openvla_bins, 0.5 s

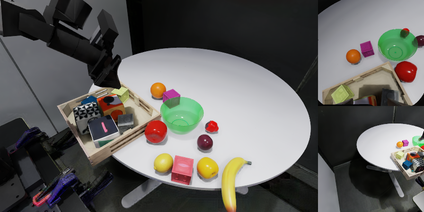R -136 -82 521, 65 24 72, 34 76 -56, 62. Camera 484, 0 -76 -65

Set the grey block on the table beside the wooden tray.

131 164 148 102 115 151 215
